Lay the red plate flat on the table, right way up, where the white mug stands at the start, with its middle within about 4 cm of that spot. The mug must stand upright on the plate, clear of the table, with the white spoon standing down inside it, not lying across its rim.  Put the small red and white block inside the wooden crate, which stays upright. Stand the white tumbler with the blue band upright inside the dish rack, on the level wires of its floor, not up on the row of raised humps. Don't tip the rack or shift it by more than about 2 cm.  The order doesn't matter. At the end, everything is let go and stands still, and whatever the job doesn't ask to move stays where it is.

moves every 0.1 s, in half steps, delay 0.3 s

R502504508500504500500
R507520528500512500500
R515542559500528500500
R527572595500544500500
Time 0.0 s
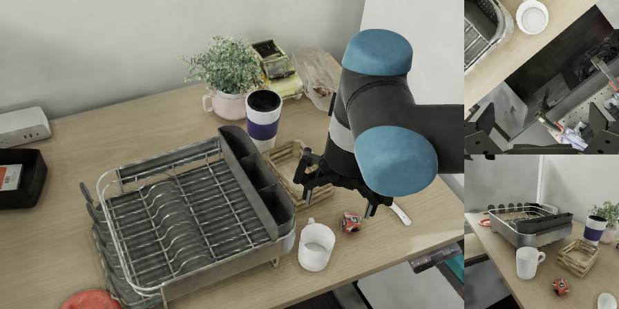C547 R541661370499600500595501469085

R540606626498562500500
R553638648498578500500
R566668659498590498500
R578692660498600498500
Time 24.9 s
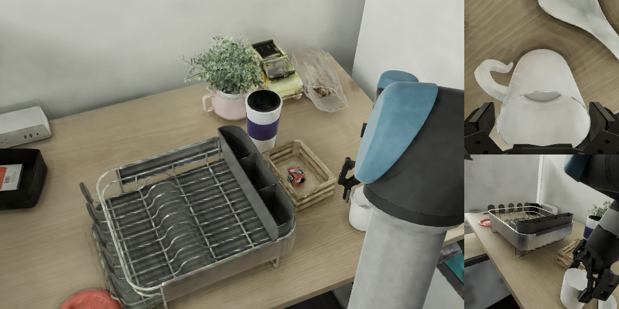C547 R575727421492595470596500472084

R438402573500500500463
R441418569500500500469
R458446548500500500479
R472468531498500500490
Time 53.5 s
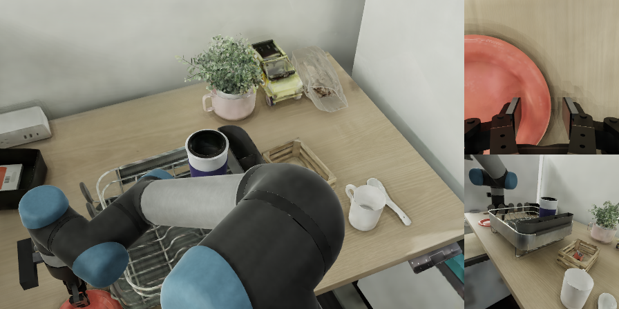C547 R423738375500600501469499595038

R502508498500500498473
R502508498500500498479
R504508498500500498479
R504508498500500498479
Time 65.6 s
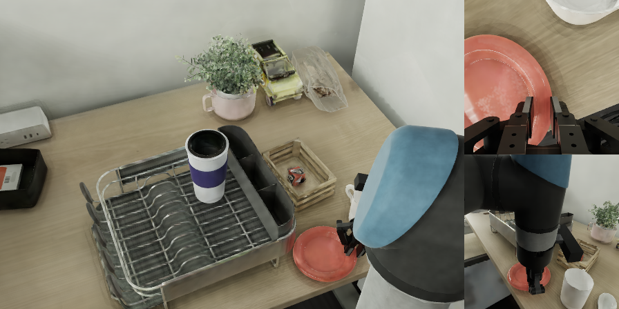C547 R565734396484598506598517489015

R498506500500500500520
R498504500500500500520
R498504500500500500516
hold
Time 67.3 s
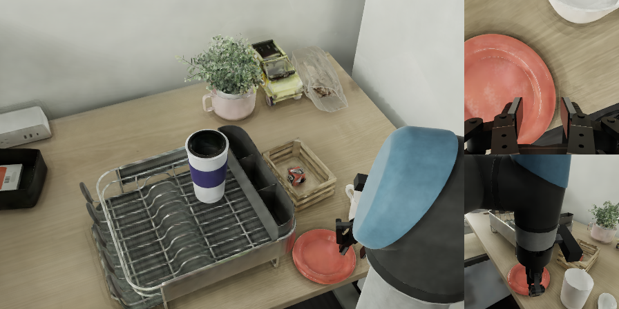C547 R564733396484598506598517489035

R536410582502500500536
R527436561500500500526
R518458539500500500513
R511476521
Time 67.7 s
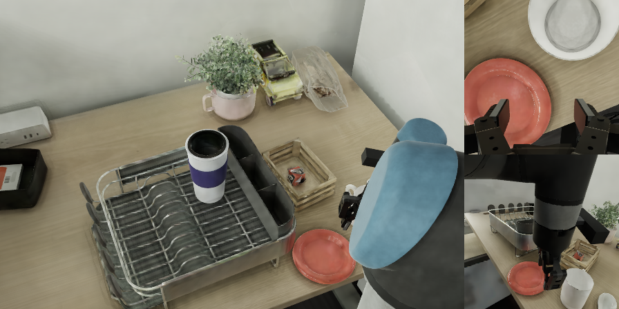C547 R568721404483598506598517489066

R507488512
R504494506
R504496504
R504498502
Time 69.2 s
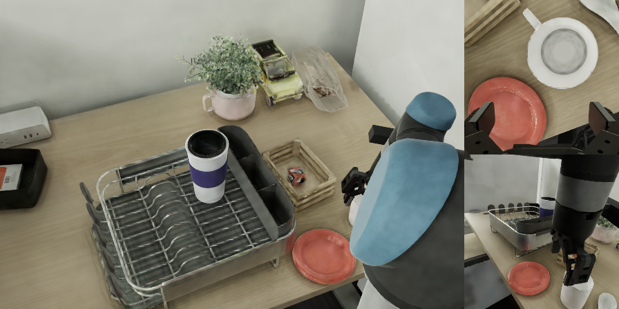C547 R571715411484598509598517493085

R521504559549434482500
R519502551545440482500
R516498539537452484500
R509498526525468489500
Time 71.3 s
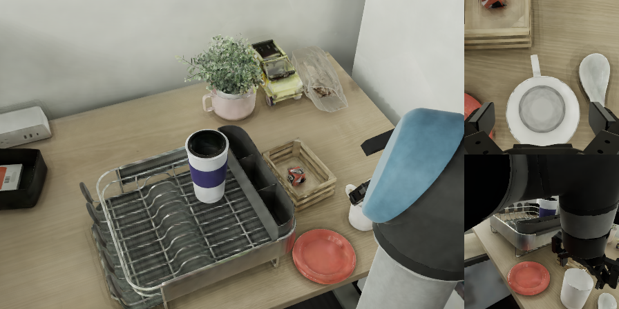C547 R575720423483593533589500546085

R502538500
R500532500
R500526500
R500518500
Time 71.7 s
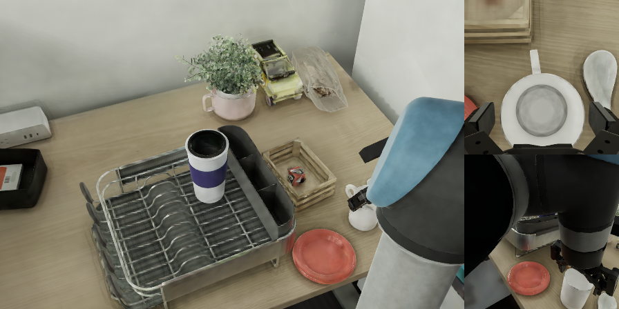C547 R576725423482593533588500547085

R500510500
R500506500500500500460
R500502502500500500460
R500502502500500500460
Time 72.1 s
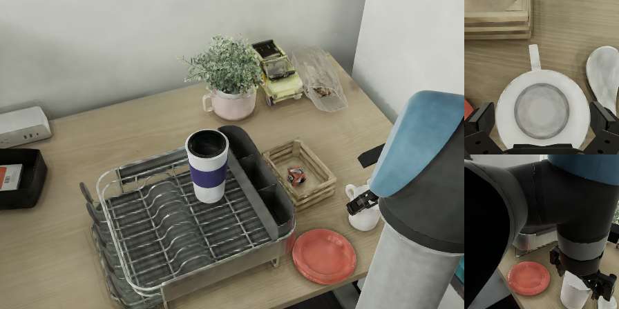C547 R576729423482593533588500547085

hold
R500500502500500500460
R500498502500500500460
R500498502500500500460
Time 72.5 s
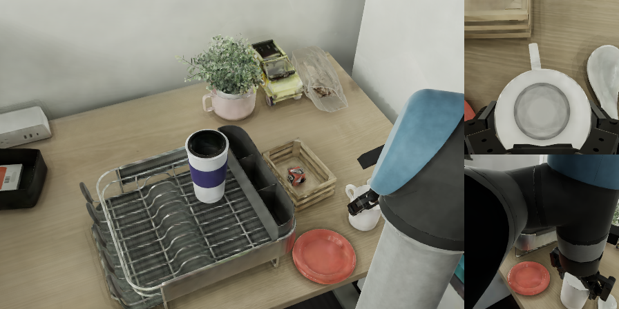C547 R575729423482593533588500547071

R500498500500500500460
hold
hold
hold
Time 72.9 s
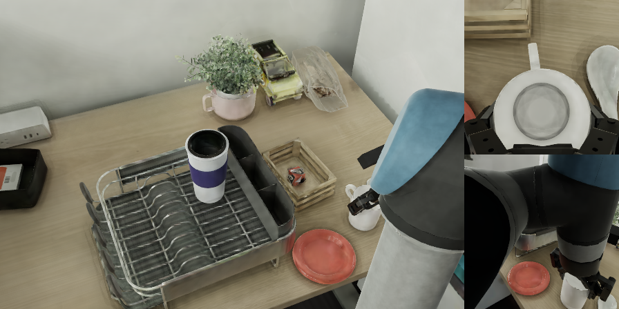C547 R576729423482593533588500547068

hold
R494478492
R485458485
R475448475
R466444466
R471458471
R477472479
R487484487
R494492492
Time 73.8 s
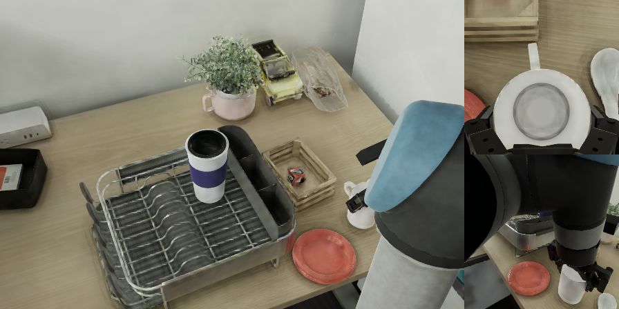C547 R573723421482593533588500547068

R496496494
R498500496
hold
hold
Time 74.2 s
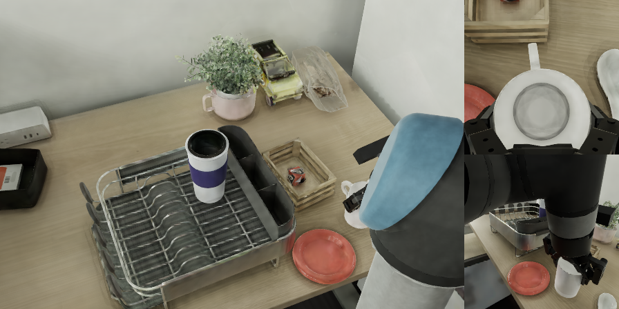C547 R571721419482593533588500547068

hold
hold
hold
hold
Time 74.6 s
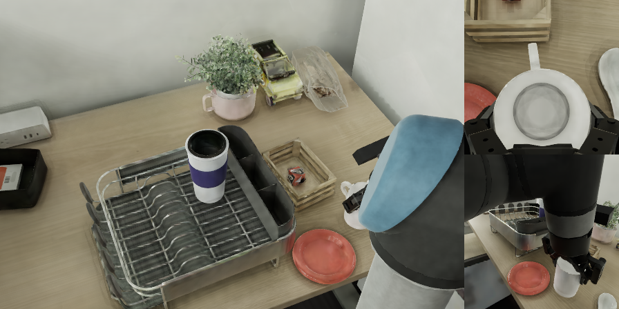C547 R571721419482593533588500547068

R471500479
R410502424
R357506369
R346508351
R380506378
R422504416
R458502452
R481500477
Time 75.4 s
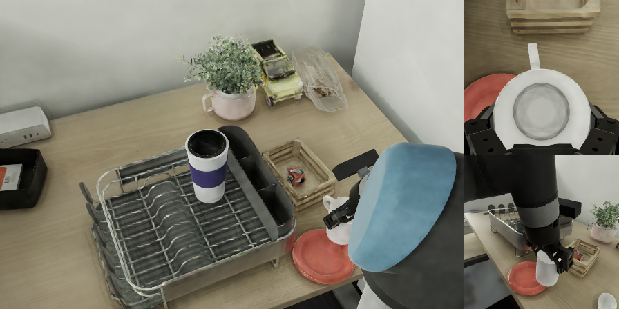C547 R557722407482593533588500547068

R491500488
R498500496
hold
R502500504
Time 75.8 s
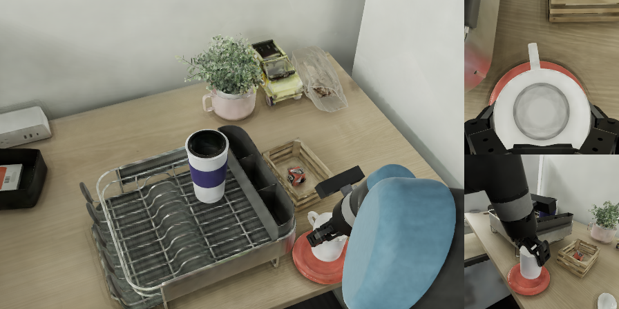C547 R550722399482593533588500547068

R502500504
R502500504
R502500504
R502500504
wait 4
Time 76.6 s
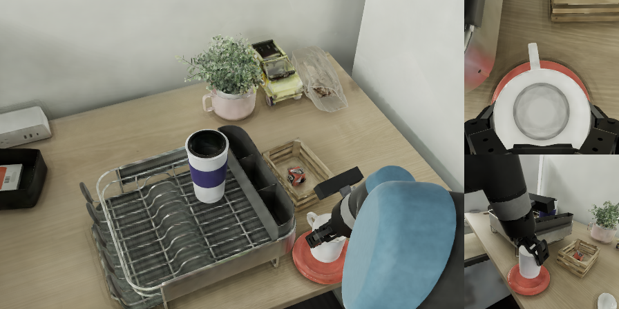C547 R550722399482593533588500547068

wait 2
R500512498
R500524498
R500530498
R500534498
R500530498
R498526498
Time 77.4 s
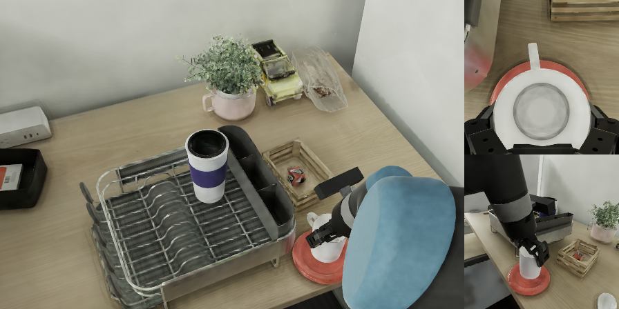C547 R550724399482593533588500547068

R498518498
R498512498
R500508498500500500517
R498504498500500500517
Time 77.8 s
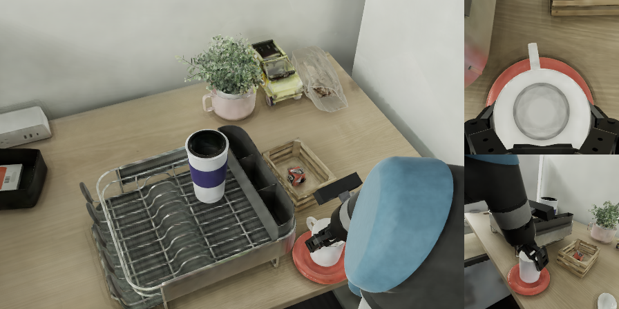C547 R550727399482593533588500547068

R498502498500500500517
R498502498500500500517
R500500498500500500516
R500500500
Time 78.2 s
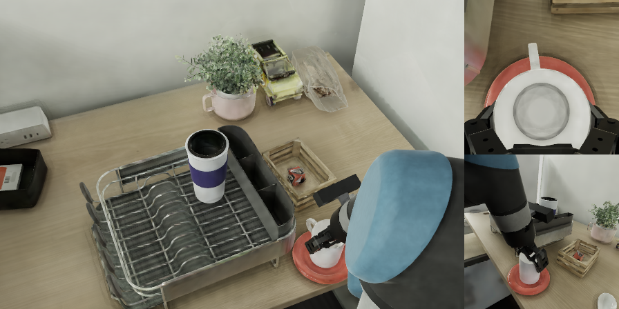C547 R550728399482593533588500547068

hold
hold
hold
hold
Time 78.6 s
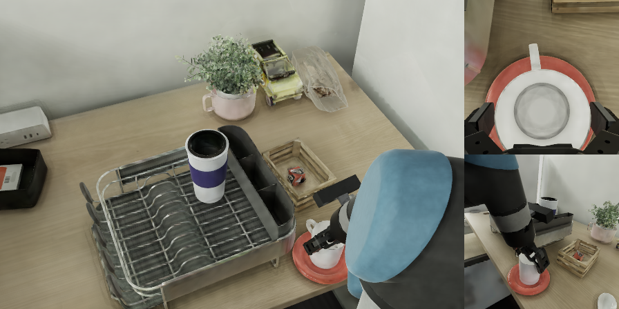C547 R550728399482593533588500547085

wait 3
R500474500
R502450502
R521420511500500500484
R541396522500500500484
R568388537500500500462
R588388546502500500462
R588402546502500500461
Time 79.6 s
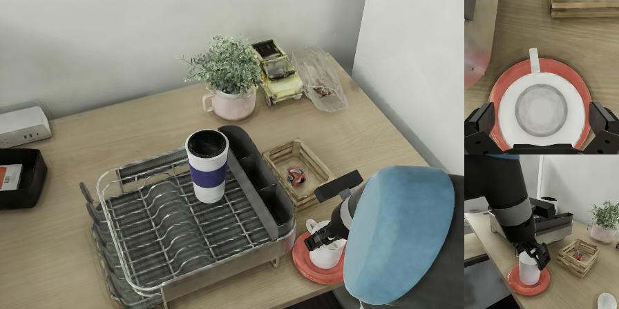C547 R551722399482593532588500548084

R584416542502500500467
R562442531500500500478
R539462520500500500489
R523478511
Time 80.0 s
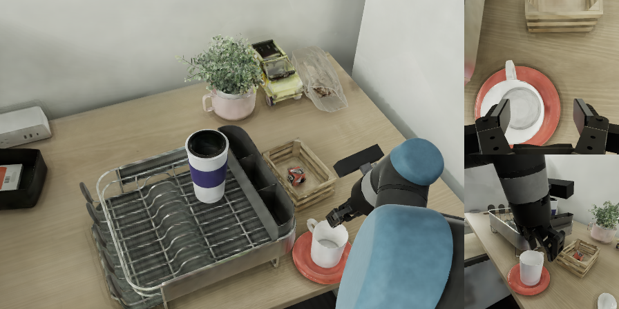C547 R559711404482593533588500548052

R512488505
R506492504
R504494502
R502496502
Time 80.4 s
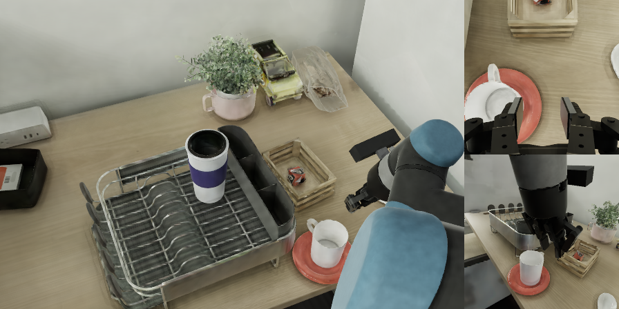C547 R565706407482593532588500548035

hold
hold
hold
hold
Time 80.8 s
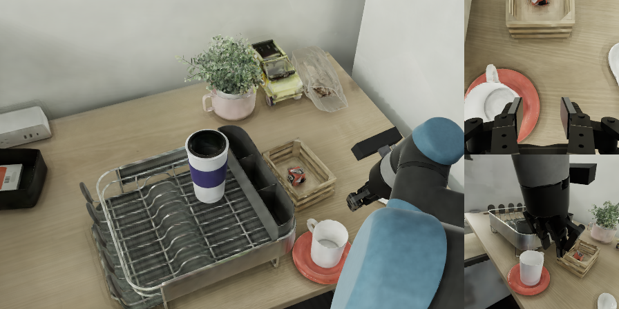C547 R565705407482593532588500548035

R504504504502502500500
R519512517504506500500
R540524534508514502500
R563540551512520503500
R585554564516528503500
R604564571520532505500
R618572572524536505500
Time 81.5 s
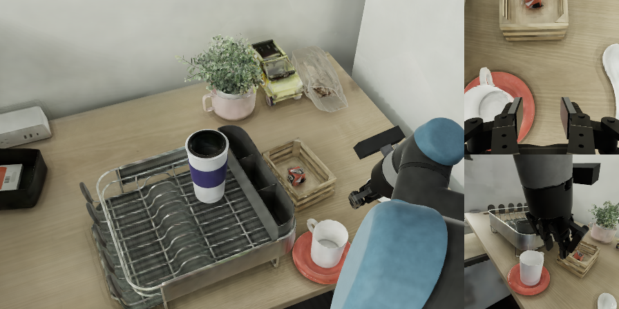C547 R568705409483592535589499546035

R623576566524536505500
R623574556524536503500
R612570542522534503500
R596560529518528503500
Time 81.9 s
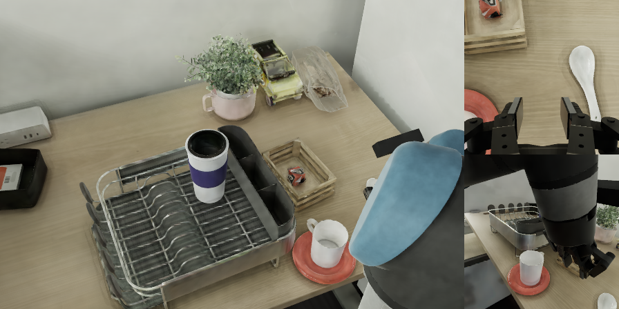C547 R579712418487589544594497534035

R571546519514522503500
R544532508508514502500
R524522503504508502500
R512514499
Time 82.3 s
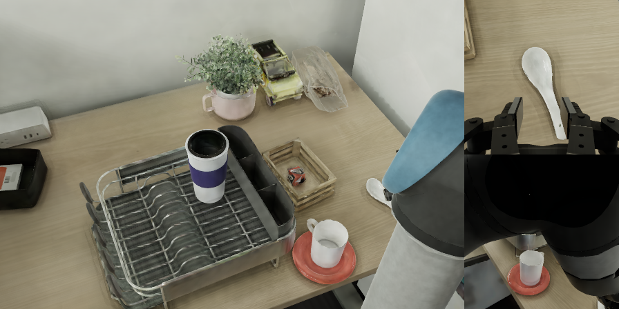C547 R593719424493584554598496520035

R504510498
R502508498
R500508498
R498506498
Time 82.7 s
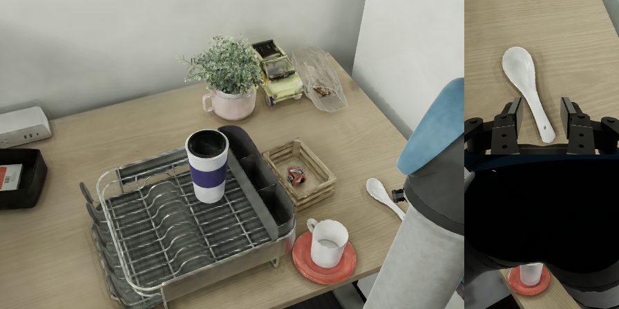C547 R597722425495582557599495516035

R498504498
hold
hold
hold
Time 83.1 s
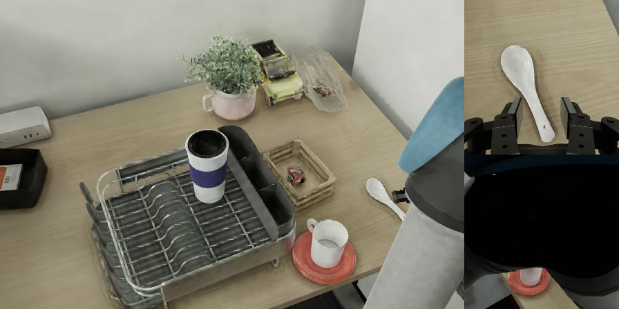C547 R598723425495582557599496515035

hold
R500510502
R498520504500502500500
R498530504500504500500
R498536506
R498540506500504500500
R498542508
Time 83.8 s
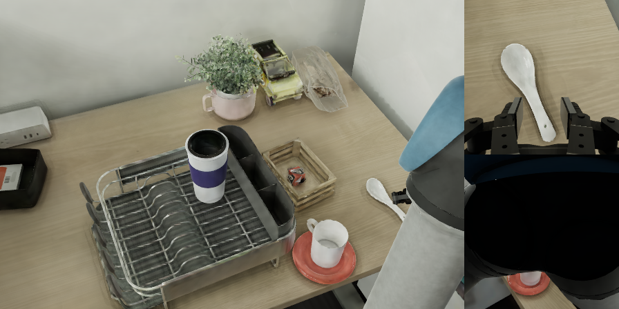C547 R598724425495582557599496515035

R498542508
R498542508
R498542508
R500542508
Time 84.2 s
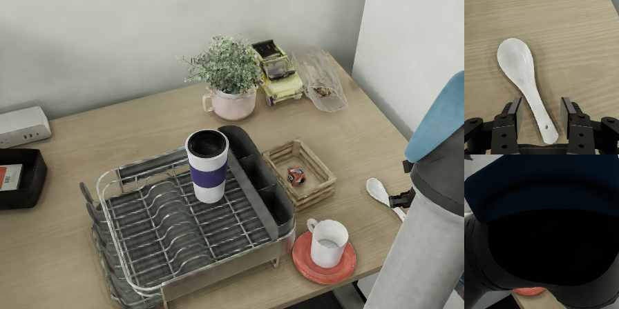C547 R597729425495582557599496513035

R500538508
R500534506
R500528506
R500524504
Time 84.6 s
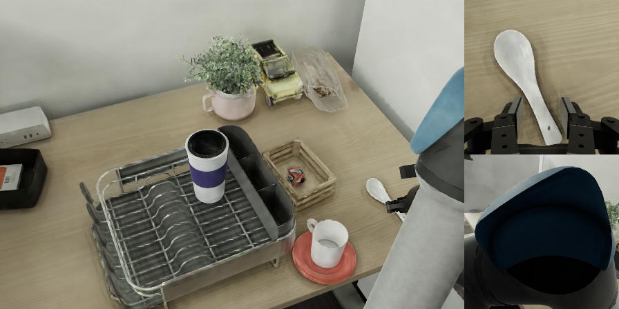C547 R597734426495582557599496513035

R500516504
R500510504
R500504504502502498464
R500500504502502498464
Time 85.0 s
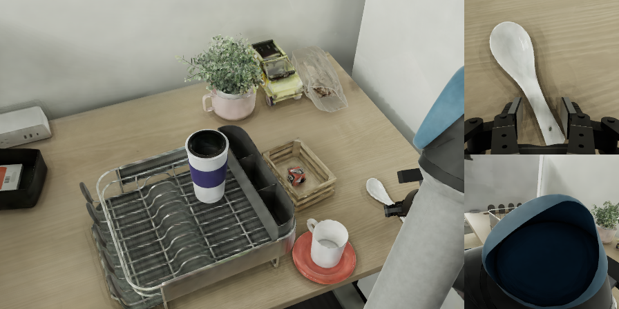C547 R597738426495582557599496513035

R500500502502502498464
R500498502
R500498500500500500475
R500498500500500500485
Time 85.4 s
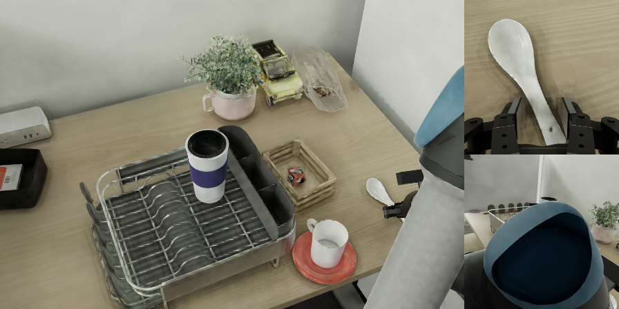C547 R597739427496582557599496513030

R500500500500500500485
R500500500500500500485
hold
hold
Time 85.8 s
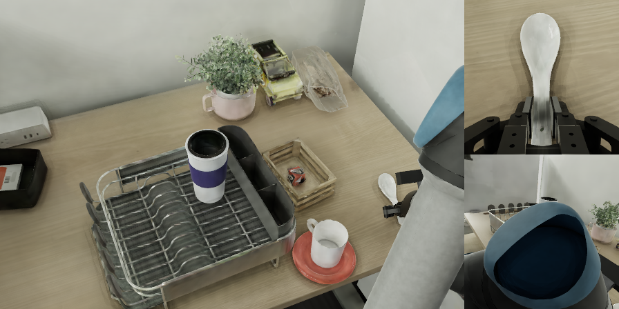C547 R597739427497582558599495512015

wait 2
R496478496496500502490
R492458494492502502490
R475422481478508505490
R458392470466514506490
R444370461454520506490
R434354453448522509490
R423352446444524509490
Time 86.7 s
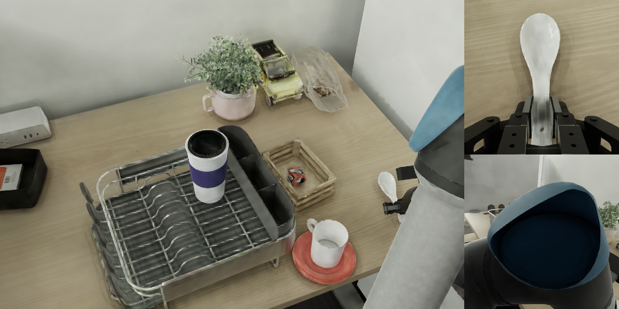C547 R596734426496584554599497511015

R417352440442524509490
R415368438440524509490
R415384436440524507490
R425410446446522507490
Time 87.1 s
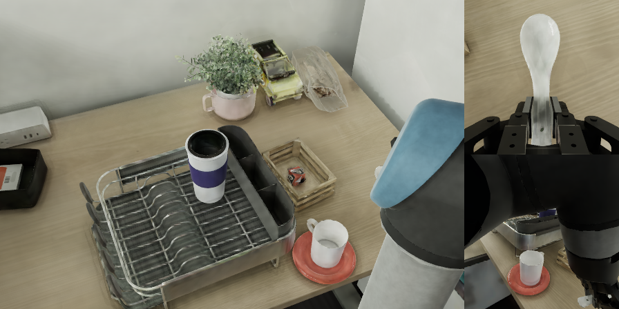C547 R589719421497593536600502503015

R438432453452520506490
R448450461458518506490
R460464470466514504490
R465472474468514504490
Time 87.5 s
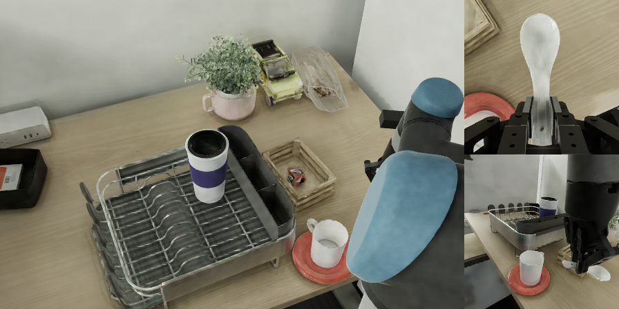C547 R578704414496599510599505490015

R465476476468514504490
R463480474468514506490
R467484476470512505490
R465486476470512505490
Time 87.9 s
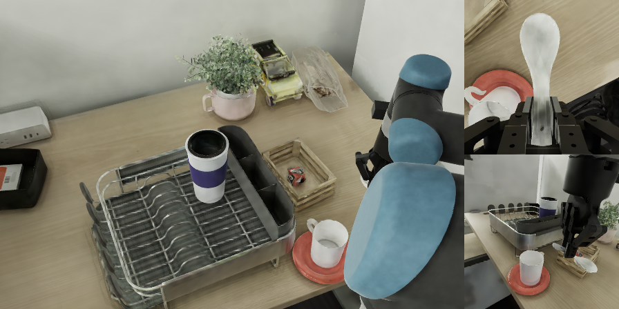C547 R573700410494600498599506484015

R465486476470512505490
R461486474468514504490
R463488476470512503490
R463488474470512503490
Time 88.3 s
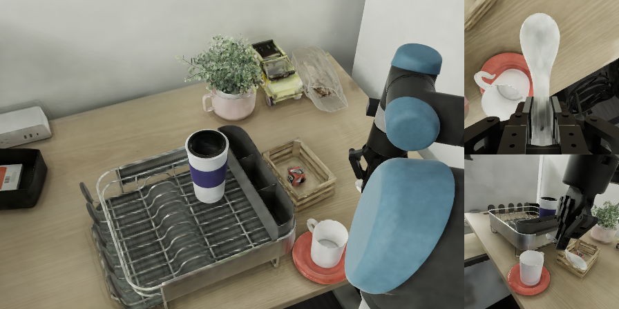C547 R569698407491598484597505478015

R461490474470512505490
R461490474468514506490
R461490476470512505490
R463490476470512505490
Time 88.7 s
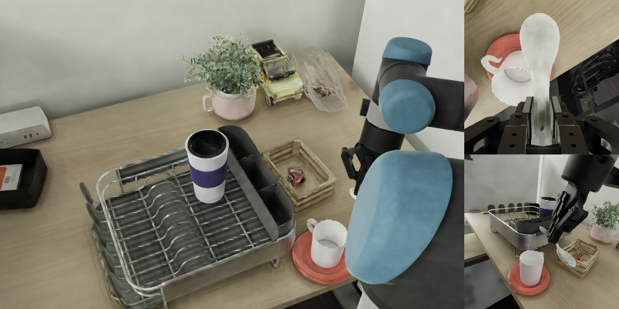C547 R564696404488595473596504472015

R463490476470512505490
R465490478472512503490
R467490478474512503490
R469492480476510503490
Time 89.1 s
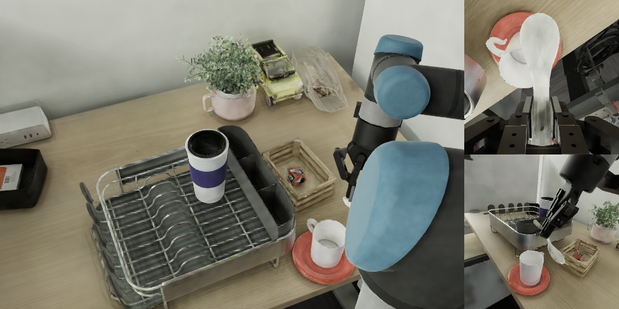C547 R560695401485591462594502467015

R477494485482508503490
R479496487484506503490
R481496489486506503490
R481496489486506503490
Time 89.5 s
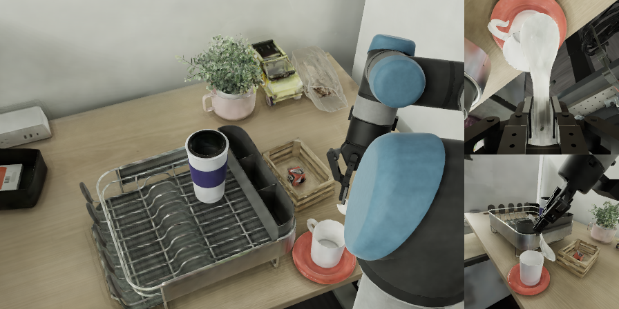C547 R556694399482587454593500463015

R481496489486506503490
R483496489486506503490
R484496491486506503490
R486496491488504503490
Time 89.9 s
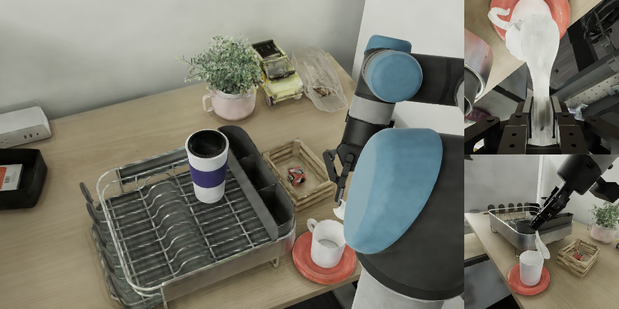C547 R554693397480584449592498460015

R486496493488504503490
R488498493490504502490
R488498493492504500490
R492498494494504500490
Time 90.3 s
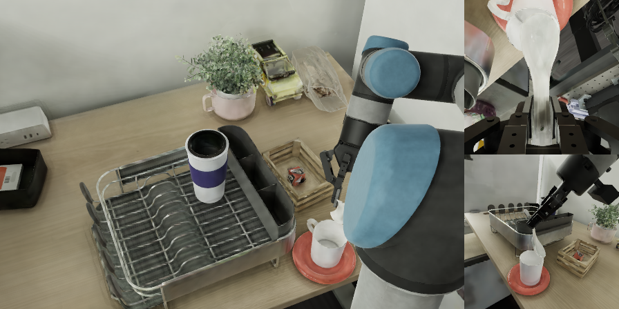C547 R552692396478581446591497458015

R492500496494502500490
R492500496494502500490
R492500496494502500490
R492498496494502502490
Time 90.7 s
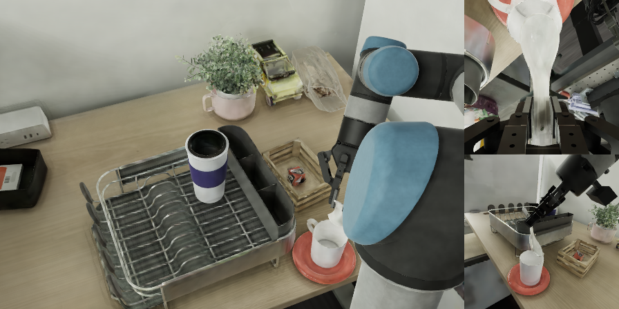C547 R551692395476579443590496457015

R492498496494502502490
R492498496494502502490
R492500496494502500490
R492500494494502500490
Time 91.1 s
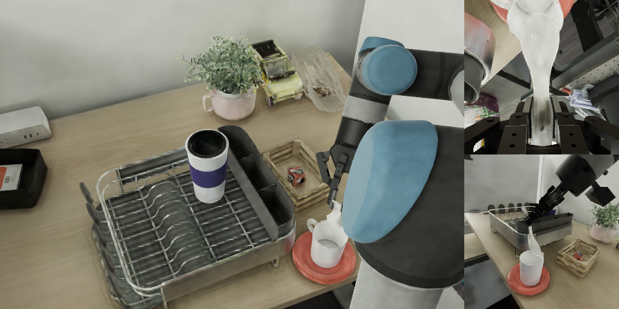C547 R550692395476578442590496457015

R492500494494504500490
R494500494494504500490
R494500496494502500490
R496500498
